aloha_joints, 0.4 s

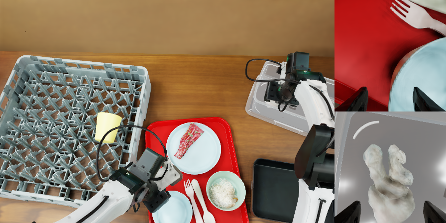R joints -8 140 117 -48 1 4, 545 -326 49, 32 -5 -95, -22 -97 -3, 60. L joints -29 85 40 -33 15 18, 200 76 54, 4 -34 -94, -76 -62 19, 46. Camera 65 38 891, 45 3 -89, 2 -100 -2
[-0.511, 1.475, 0.693, -0.581, 0.261, 0.309, 0.48, -0.139, 2.446, 2.044, -0.829, 0.019, 0.069, 0.63]

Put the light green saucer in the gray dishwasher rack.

[-0.521, 1.512, 0.682, -0.564, 0.231, 0.281, 0.00, -0.050, 2.323, 2.353, -1.232, 0.076, 0.209, 0.63]
